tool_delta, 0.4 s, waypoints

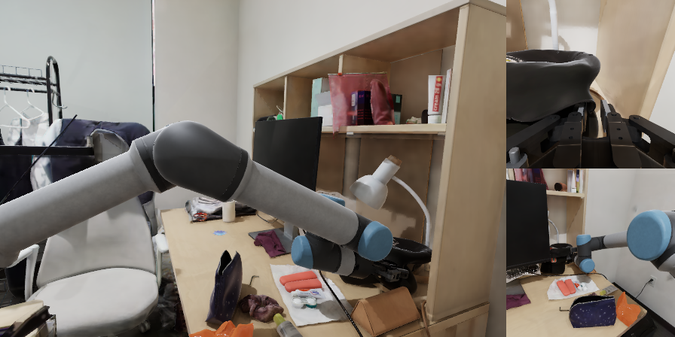R 408 359 686, 96 23 13, 15 -8 -99, 18. Camera 431, 0 12 99, 100 -3 0

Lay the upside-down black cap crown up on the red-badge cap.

R497492418501494505501
